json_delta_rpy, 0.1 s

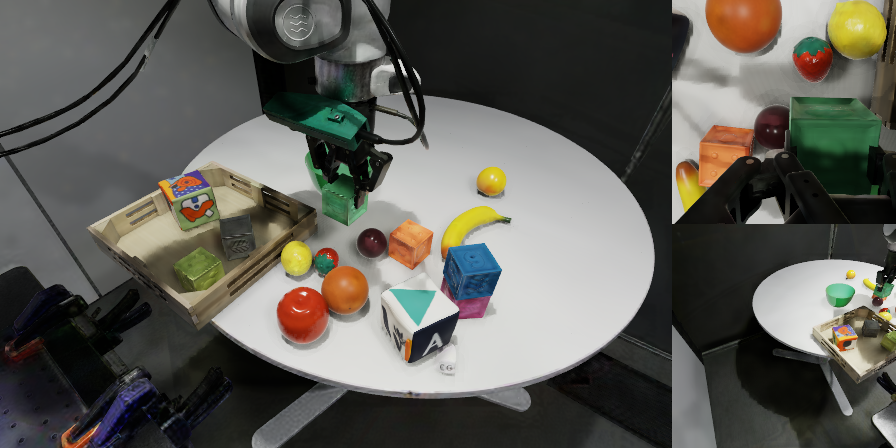R 577 -141 129, -2 3 -100, -3 100 3, 48. Camera 190 -448 487, 58 50 -65, 63 -77 -3

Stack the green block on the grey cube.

{"arm": {"position": {"x": -7.5, "y": 11.5, "z": -0.8}, "rotation": {"roll": -0.1, "pitch": 0.0, "yaw": -2.9}, "grip": 0.09}}
